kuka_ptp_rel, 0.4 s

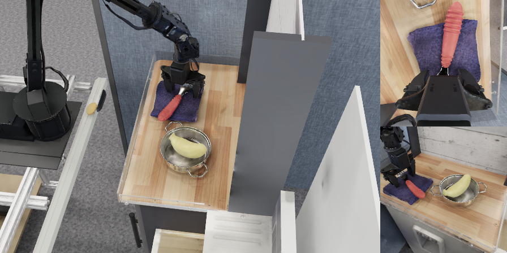R joints 26 15 28 1 44 129, 272 129 21, 3 1 -100, -98 21 -3, 53. Camera 372 -522 711, -8 62 -78, 99 13 0

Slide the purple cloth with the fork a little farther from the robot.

PTP_REL {A1 -1.32, A2 3.40, A3 -6.14, A4 -0.05, A5 2.72, A6 -0.90}
GRIP(53.9)
